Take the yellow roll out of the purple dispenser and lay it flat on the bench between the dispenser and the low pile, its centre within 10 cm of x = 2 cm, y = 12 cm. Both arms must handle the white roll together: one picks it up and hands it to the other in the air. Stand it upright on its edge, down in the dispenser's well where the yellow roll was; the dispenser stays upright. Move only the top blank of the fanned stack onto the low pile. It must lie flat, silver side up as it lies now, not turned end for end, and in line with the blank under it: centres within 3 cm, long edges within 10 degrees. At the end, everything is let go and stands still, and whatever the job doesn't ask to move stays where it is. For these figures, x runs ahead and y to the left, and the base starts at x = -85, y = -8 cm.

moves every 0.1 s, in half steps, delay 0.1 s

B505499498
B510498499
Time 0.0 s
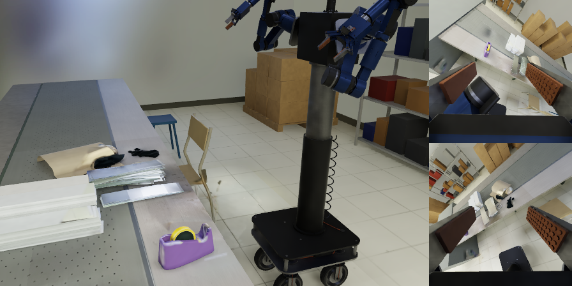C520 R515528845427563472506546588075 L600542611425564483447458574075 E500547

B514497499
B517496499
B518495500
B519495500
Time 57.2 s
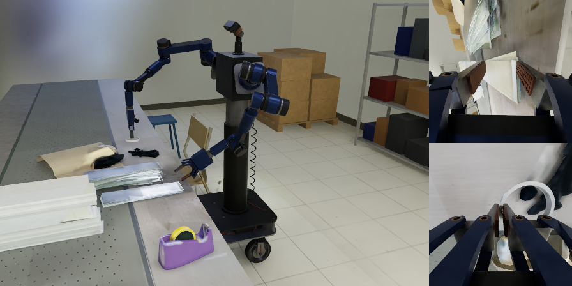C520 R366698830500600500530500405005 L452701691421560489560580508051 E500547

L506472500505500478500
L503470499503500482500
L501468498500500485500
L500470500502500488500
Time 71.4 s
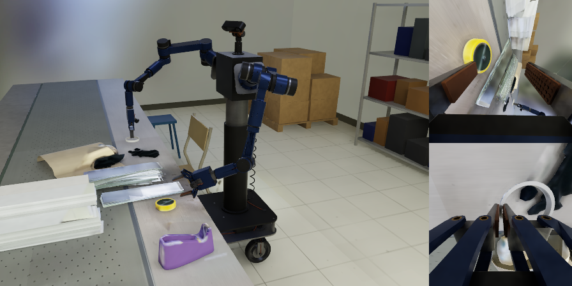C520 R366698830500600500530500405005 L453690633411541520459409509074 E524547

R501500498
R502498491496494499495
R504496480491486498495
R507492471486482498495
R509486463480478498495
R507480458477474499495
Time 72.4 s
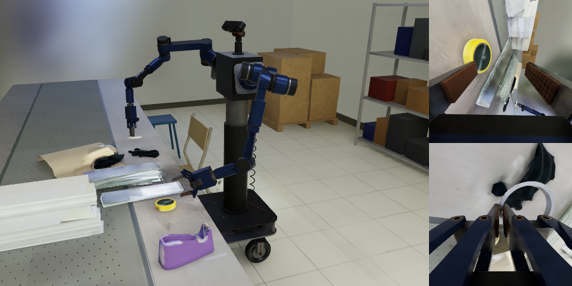C520 R370690812505595470564474427005 L453690633411541520459409509074 E524547

R506448444465468512495
R504444447466468515495
R501440450466470518495
R498434453469474520495
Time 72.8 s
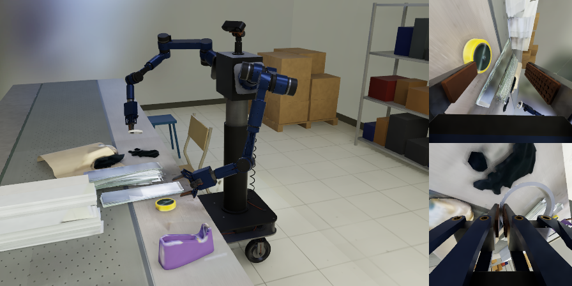C520 R372678800505585447583467454005 L454690633411541520459409509074 E524547

R496432459470478522495
R495432463470480525495
R492434469473482524495
R490436475476486524495
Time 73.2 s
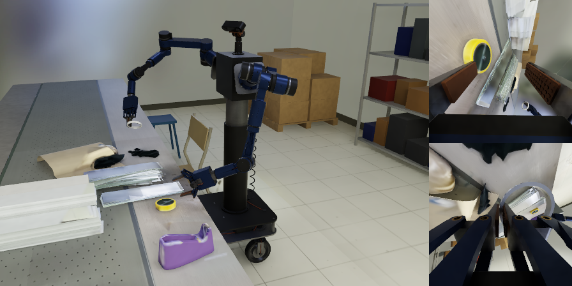C520 R371664791501572431594475476005 L454690633411541520459409509074 E524547

R487442481477490523495
R489448488481492521495
R490456491487494518495
R493464493490494515495
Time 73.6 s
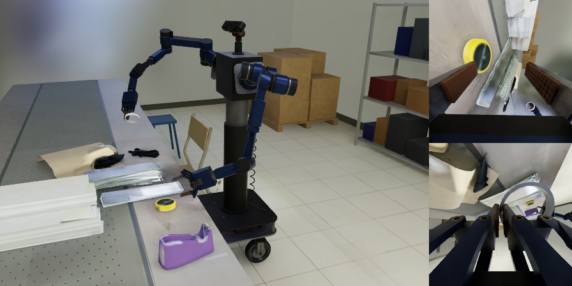C520 R368652787495561421598488485005 L454690633411541520459409509074 E524547

R493474496492496509495
R496486499496500504495
R499494499
hold
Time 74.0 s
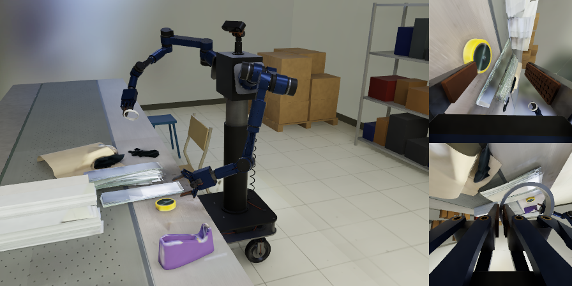C520 R368649787494558419599492487005 L454690633411541520459409509074 E524547

hold
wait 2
L491498510501502501500
L464490543503508503500
L430474582502518504500
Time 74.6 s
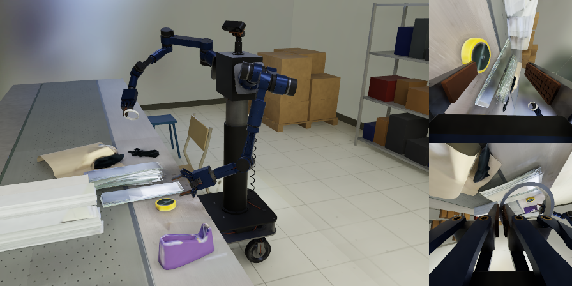C520 R368649786494558419599492487005 L451689636411541522460409509074 E524547

L401454624502526507500
L383432653501534511500
L376408679497540516500
L380386696491542519500
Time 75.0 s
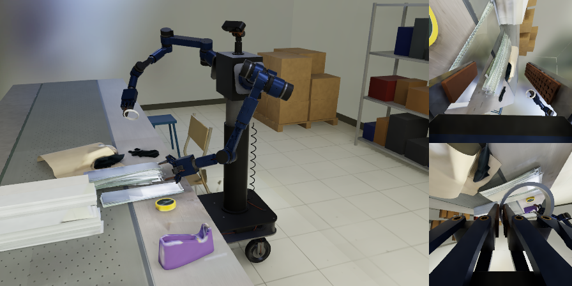C520 R368649786494558419599492487005 L428676667417535543470406519074 E524547

L393366702487544523500
L411352699482544527500
L431348690478542528500
L451348676475538531500
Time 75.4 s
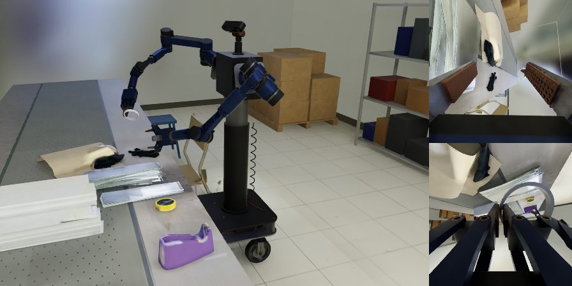C520 R368649786494558419599492487005 L410648709428529563495407537074 E524547

L470356655474532533500
L484368630475526531500
L494390604479520527500
L499418574484514521500
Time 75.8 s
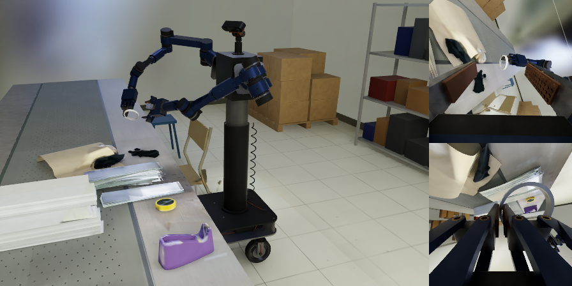C520 R368649786494558419599492487005 L406622737436527572523418552074 E524547

L500450543491508513500
L501480517498504506500
L500496503
hold
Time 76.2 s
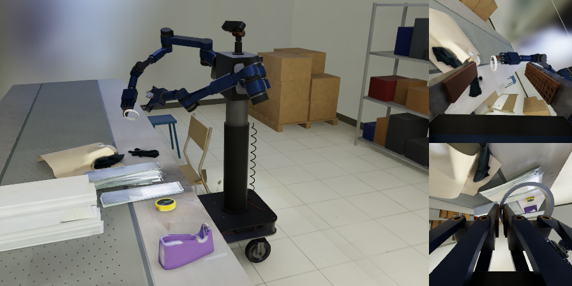C520 R368649786494558419599492487005 L406616742437526573529421554074 E524547

hold
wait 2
L497504503
L491514516497498497500
L482526529493496493500
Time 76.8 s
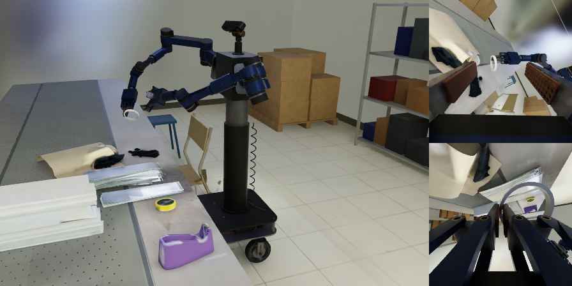C520 R368649786494558419599492487005 L405617743437528572529422555074 E524547

L476534545490494494500
L474540557487492494500
L476544567487492491500
L476540572484492491500
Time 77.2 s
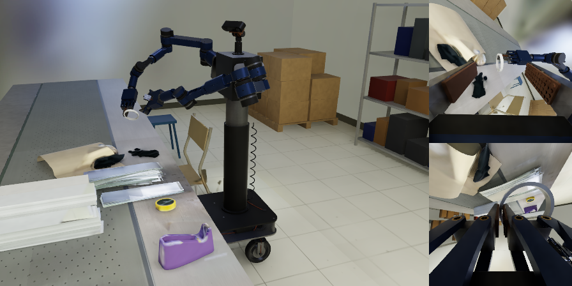C520 R368649786494558419599492487005 L400626754434538565520426564074 E524547

L479536572483490495500
L484530572483490498500
L488526567483490498500
L492518563484490500500
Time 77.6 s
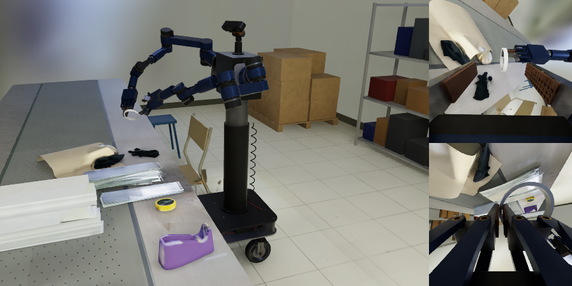C520 R368649786494558419599492487005 L395634768430549551510436576074 E524547

L498510554486492501500
L501504544489494501500
L502502534493496502500
L503500521496498502500
